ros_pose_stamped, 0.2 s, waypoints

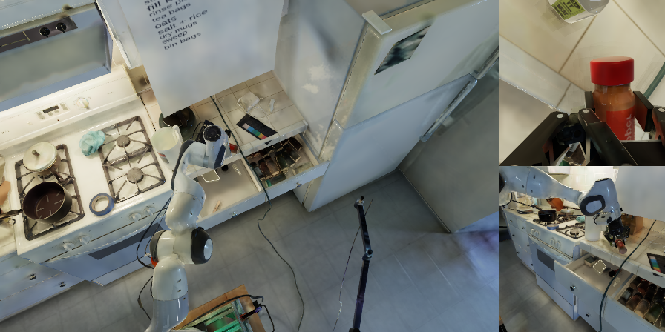R 736 -490 70, 33 -22 -92, 56 -74 38, 43. Camera -61 -250 1436, 42 -20 -89, -43 -90 0
pose: {position: {x: 0.7362, y: -0.4897, z: 0.0703}, orientation: {x: 0.924, y: 0.323, z: 0.120, w: 0.163}}
gripper: {position: 0.0429}

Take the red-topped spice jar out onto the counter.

pose: {position: {x: 0.7480, y: -0.4810, z: 0.0608}, orientation: {x: 0.926, y: 0.317, z: 0.114, w: 0.169}}
gripper: {position: 0.0033}
